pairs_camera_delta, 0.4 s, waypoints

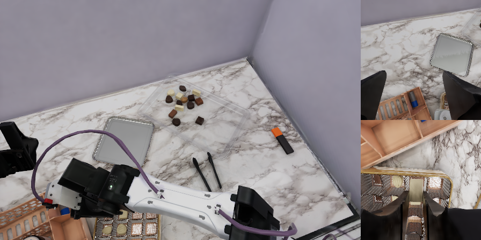R -220 240 628, -57 48 67, -8 -84 54, 19. L -350 49 474, -13 -54 83, 99 -13 7, 87. Camera 765, 0 -53 -85

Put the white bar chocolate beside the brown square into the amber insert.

R: position x=+2 y=+1 z=+5 rotation rx=+0.9 ry=+1.8 rz=+1.4 grip=-12 | L: position x=+0 y=+0 z=+0 rotation rx=+0.0 ry=+0.1 rz=+0.0
